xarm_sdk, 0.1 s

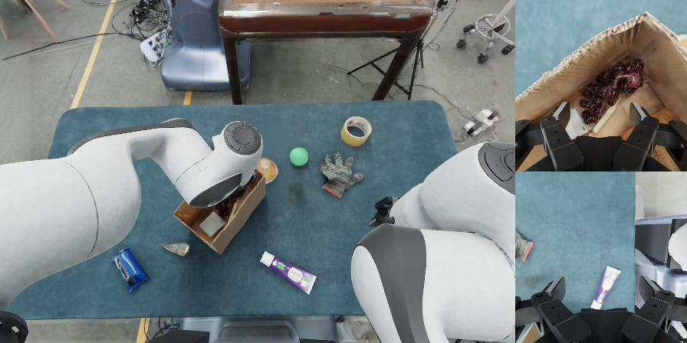R 319 -248 298, -6 0 -100, -100 -1 6, 85. L 493 85 112, 6 20 -98, 36 -92 -17, 70. Camera 225 -29 847, 40 4 -91, 6 -100 -2
right.set_servo_cartesian([318.9, -248.4, 297.7, 176.6, 0.2, -89.7])
right.set_gripper_position(850)
left.set_servo_cartesian([493.0, 84.7, 112.3, -170.4, -7.5, 19.8])
left.set_gripper_position(697)

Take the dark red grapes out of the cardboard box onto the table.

left.set_servo_cartesian([492.2, 85.8, 76.5, -170.8, -7.6, 20.0])
left.set_gripper_position(696)
